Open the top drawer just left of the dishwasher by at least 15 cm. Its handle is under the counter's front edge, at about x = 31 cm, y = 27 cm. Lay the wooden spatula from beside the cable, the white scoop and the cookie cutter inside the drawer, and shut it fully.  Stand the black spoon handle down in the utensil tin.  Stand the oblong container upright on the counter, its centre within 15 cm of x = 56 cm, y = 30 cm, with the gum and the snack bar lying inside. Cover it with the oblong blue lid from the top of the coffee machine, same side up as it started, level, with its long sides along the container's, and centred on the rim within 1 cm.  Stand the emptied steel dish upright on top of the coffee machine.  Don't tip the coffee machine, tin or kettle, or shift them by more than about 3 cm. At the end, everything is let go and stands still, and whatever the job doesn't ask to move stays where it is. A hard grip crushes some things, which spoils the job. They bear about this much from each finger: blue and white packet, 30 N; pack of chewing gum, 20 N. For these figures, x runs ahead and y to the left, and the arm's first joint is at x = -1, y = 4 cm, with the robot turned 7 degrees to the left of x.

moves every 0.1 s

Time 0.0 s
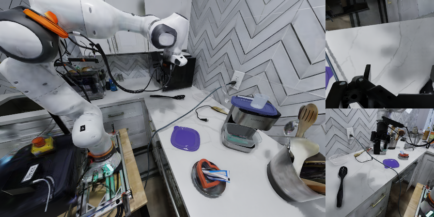C535 R497570405475595519485477596088e408502335

R499502501499498499460
R497504502499496499460
R493510504497490497460
R490515506496485496460
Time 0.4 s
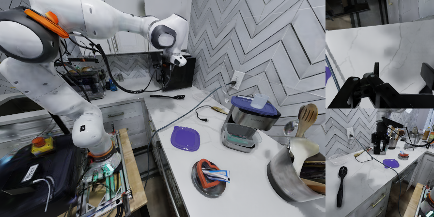C535 R495571406475595517481478596061e408502335

R487521508494479494469
R486524510492476493478
R486526510492474492487
R486527511492474492500
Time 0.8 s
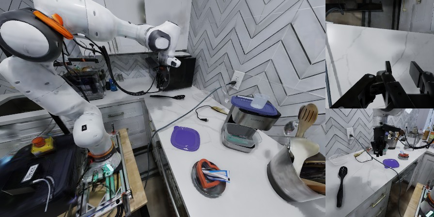C535 R490577409477597505459486590034e407502336

R487527510492473492500
R487527509492473492500
R488526509492473492500
R488526510492473492500
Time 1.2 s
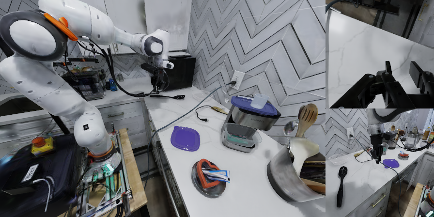C535 R485585413485599492436496577034e407502337

R488526510492473492500
R488526510493473492500
R488526510493473492500
R488526510493473492500
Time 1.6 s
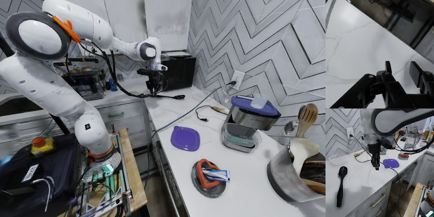C535 R480593416495598482418506557034e406502338

R488525510492473492500
R487525511492473492500
R488525511492473493500
R488526512492472493500
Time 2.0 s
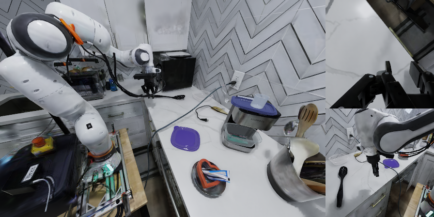C535 R474600420507597475407516533034e405503339

R488526512492472493500
R488526512493472493500
R488525512493473493500
R488525512493473493500
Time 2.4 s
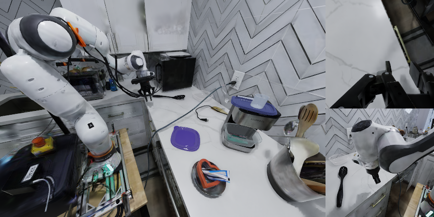C535 R470607423519594472403522509034e405503341

R488525512493473492500
R487526512493473492500
R486533508494477491500
R486539503496481490500
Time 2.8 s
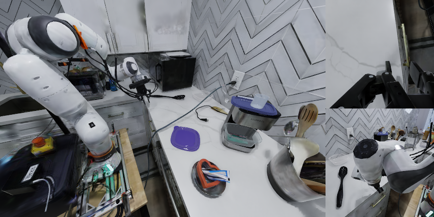C535 R465615426533590472406530482034e405503342

R491531500498487492500
R492533495501493492500
R493535493503496491500
R492540491504497489500
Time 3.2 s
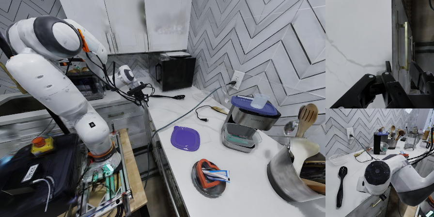C535 R462627424545586476412538472034e405503344

R493531493503498492500
R493533492504499492500
R494535492505499491500
R493542490505500490500
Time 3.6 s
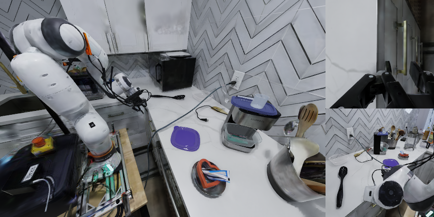C535 R459636421553582479416547471034e406503347

R493536491504500493500
R495538492504500494500
R499540493505500493500
R501541493505500493500
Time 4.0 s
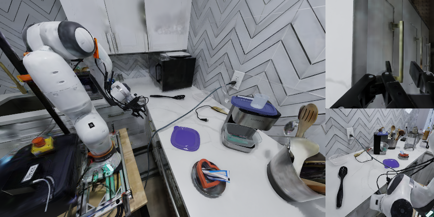C535 R458647418561578483421555472034e411504353

R506546493504500496500
R512546494503501498500
R514539496
R518535498
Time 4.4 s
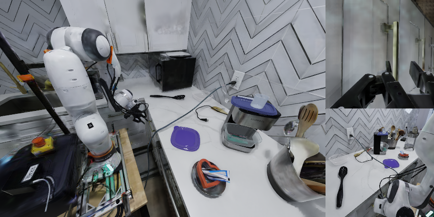C535 R460658414563576485423559474034e421507361

R519529501
R520525502
R518521502
R515518502
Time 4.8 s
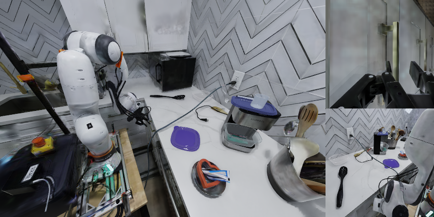C535 R464664413562577485423558474034e428510366

R513515503
R512512503
R512511503
R512510502
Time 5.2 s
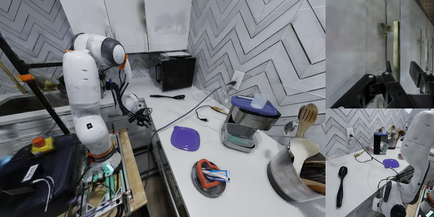C535 R467668413562577485422558474034e432512368

R511509502
R511509502
R509507502
R508505503
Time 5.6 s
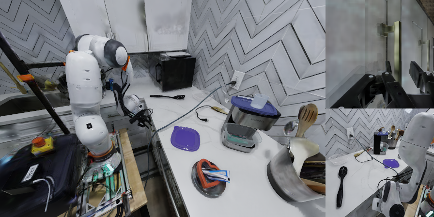C535 R468669413562577485422557474034e434514369

R507504503
R506503503
R506502503
R506502502
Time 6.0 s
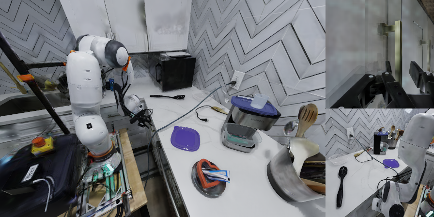C535 R469670413562577485423558475034e435514370

R505502502
R503502501
R501502501
hold
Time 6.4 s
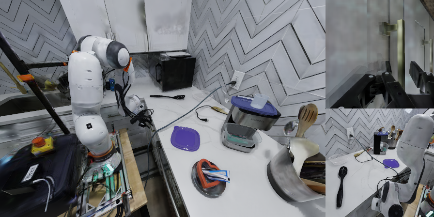C535 R470670413563576485423559475034e436515370

hold
hold
hold
R500499500500500500466
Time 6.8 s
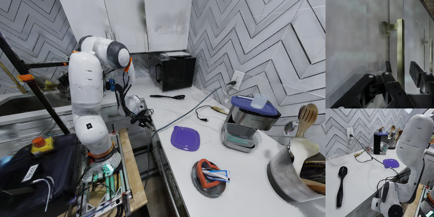C535 R470671414563576485423558475032e436515371

R500499500500500500466
R500499500500500500470
R500499500500500500479
R500498500500500500488
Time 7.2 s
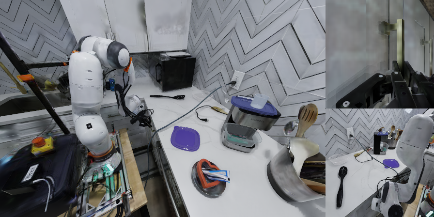C535 R470671414563576485423558475012e436515371

R500498500500500500488
R500498500500500500488
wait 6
R497498498
R493498497
R484498494
R474498491
R461498486
R450498482
R443498480
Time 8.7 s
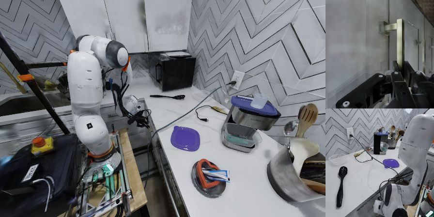C535 R463671411563576484423558475012e433514371

R441498480
R442498480
R444498481
R446498481
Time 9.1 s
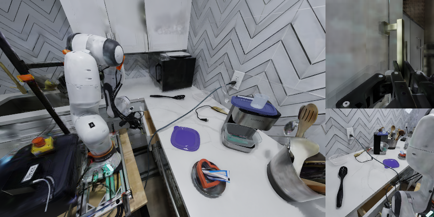C535 R448671406563576484423558475012e428512371

R447498482
R461498487
R464498488
R467498489
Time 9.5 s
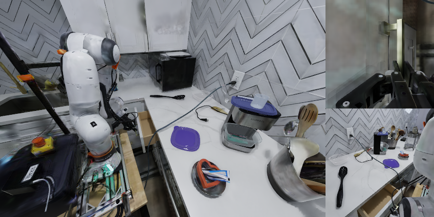C535 R437671403563576484423558475012e423512372

R468498489
R474498491
R476498492
R478498493
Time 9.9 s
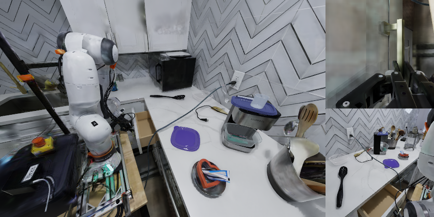C535 R431671401562577484423558475012e421512372

R480498493
R480498494
R481498494
R484498495
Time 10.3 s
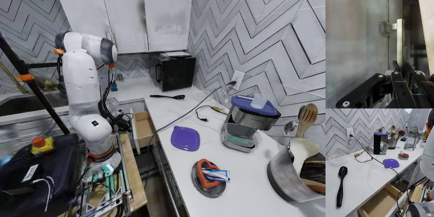C535 R428671400562577484422558475012e420512372

R484498495
R484498495
R485498495
R487498496
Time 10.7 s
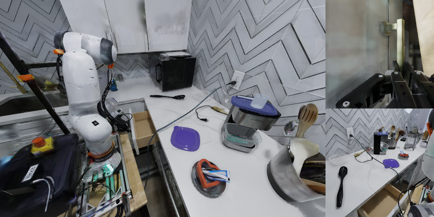C535 R426671399562577484422558475012e419511372

R489498497
R491498497
R492498497
R493498498
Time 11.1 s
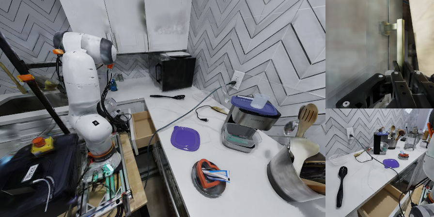C535 R424671398562577484422558475012e419511372

R495498499
R498498500
R502498501
R504498502
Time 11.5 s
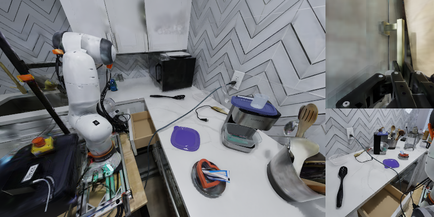C535 R422670398562577485422558475012e418511373

R504498502
R504498502
R504498502500500499524
R504498502500500499524
R504498502500500499523
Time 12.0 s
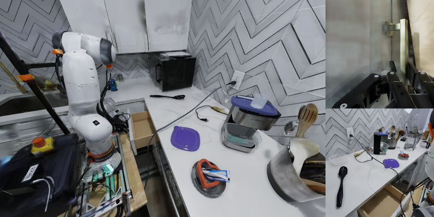C535 R423670398564576485424559475026e418511372

R500501500500500501514
R500502499500499501505
R500502499
R500503499
R500503499
R500503499
R500503499
R500503499
R500503499
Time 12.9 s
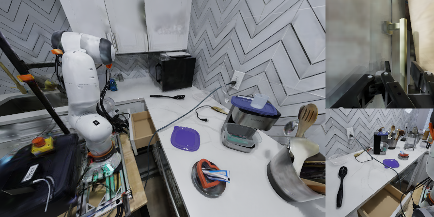C535 R423669398564575485424560475036e417511372

R498500499
R496498500
R491488503499500502500
R487479505499500503500
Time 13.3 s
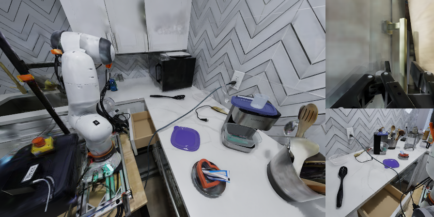C535 R423669398564576485424559475036e417511372

R484463511498500507500
R485449518497500510500
R493435525497499513500
R500426529498498514500
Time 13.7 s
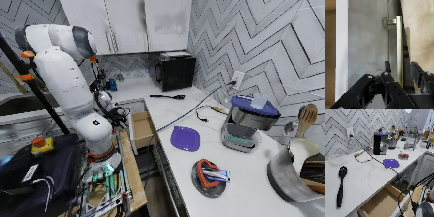C535 R417657403553582478416547474036e405505354

R503422531499497516500
R502422531498497517500
R508428529497501516500
R513435528497504516500
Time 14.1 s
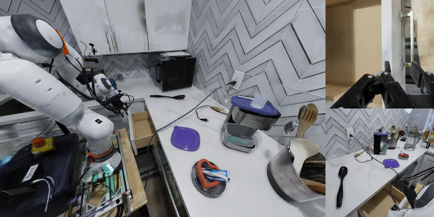C535 R420634414541589479410535473036e395504331

R525447528498509515500
R535457528498513513500
R538468525498514511500
R536476523498514510500
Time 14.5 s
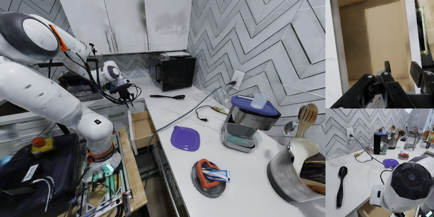C535 R433619422531592478405528484036e396504329

R531482523498514509500
R517490518498510508500
R518491518499511508500
R522491518500513507500
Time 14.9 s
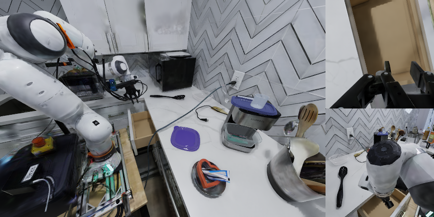C535 R443614426525594477403524495036e399503334

R523490518501514507500
R529490518502518506500
R531492518504521506500
R522496515503518505500
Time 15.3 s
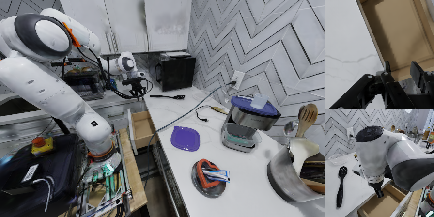C535 R454609430520596479403523511036e402503337

R524497515504519505500
R527497517506522504500
R519499516504518504500
R524498518506519504500
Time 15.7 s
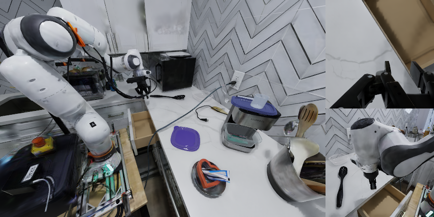C535 R463607432517597481407522529036e405503340

R528499520507521504500
R522500518506517504500
R527500519507519504500
R530499521508521503500
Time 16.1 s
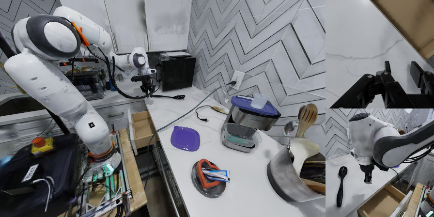C535 R472604434514598485413520546036e408503342

R523501519506517503500
R527500520507519504500
R531499522508521504500
R524500520507517504500
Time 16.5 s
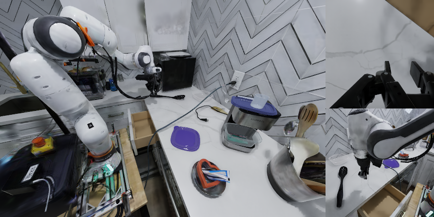C535 R480602436513599489422517560036e411503344

R529500520507518504500
R532499522508521503500
R524501520507517503500
R529500521508518504500
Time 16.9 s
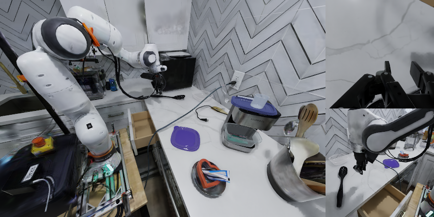C535 R491600439513599495435512575036e415503347

R533499522509521504500
R526501520507517504500
R530500521508518503500
R534500523509521503500
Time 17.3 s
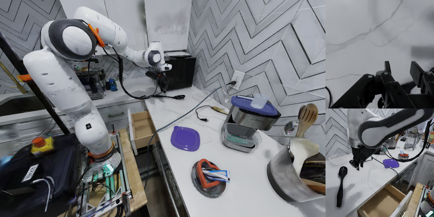C535 R499598441513599499447508584036e418504349

R526501520507517504500
R530500521508518504500
R535500522509520504500
R528501520508517504500
